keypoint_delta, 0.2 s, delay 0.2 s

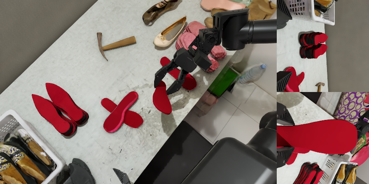R 93 756 212, -55 61 -57, -83 -35 43, 51. L -147 813 -116, -58 29 76, 79 -2 61, 108. Camera 958, 0 97 25, 100 0 0

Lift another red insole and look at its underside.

R522492523462454485492440472
